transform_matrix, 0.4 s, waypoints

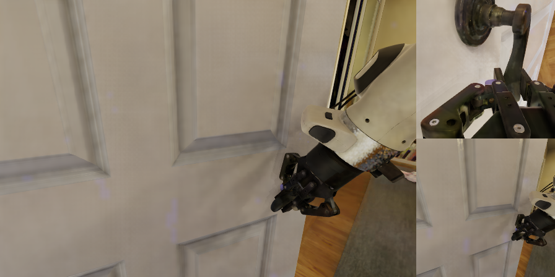R 532 157 120, 53 -6 -85, -77 38 -51, 22. Camera 406 538 382, 63 -71 -32, -74 -67 0
matrix: -0.350 -0.772 0.530 0.532 -0.923 0.380 -0.057 0.157 -0.158 -0.510 -0.846 0.120; gripper: 0.022

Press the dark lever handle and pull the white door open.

matrix: -0.488 -0.697 0.525 0.426 -0.829 0.559 -0.029 0.230 -0.273 -0.449 -0.851 0.130; gripper: 0.000
